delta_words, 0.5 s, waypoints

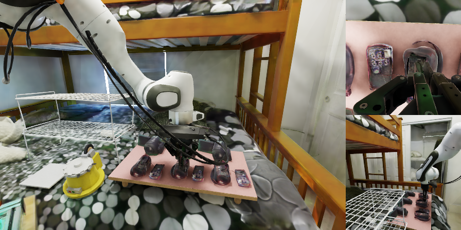R 26 376 583, 0 100 -2, -98 0 20, 8. Camera 509, -1 30 95, 100 2 0

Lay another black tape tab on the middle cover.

R right 5 down 1 tipaway 1 ccw 1 open 15
